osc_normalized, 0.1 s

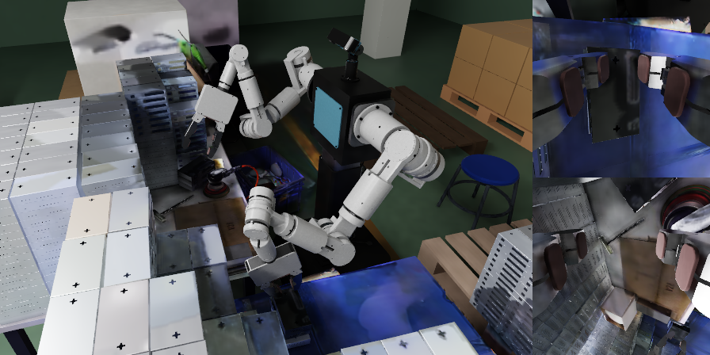R 551 -287 332, 50 22 -84, -86 18 -47, 101. L 398 393 123, -32 -25 -91, -95 12 30, 51. Camera 779 1245 1228, -28 -78 -56, -94 34 0

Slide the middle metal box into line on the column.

[0.000, 0.000, 0.000, 0.000, 0.000, 0.000, -1.00, -0.005, -0.030, 0.001, 0.000, 0.000, 0.000, 0.01]
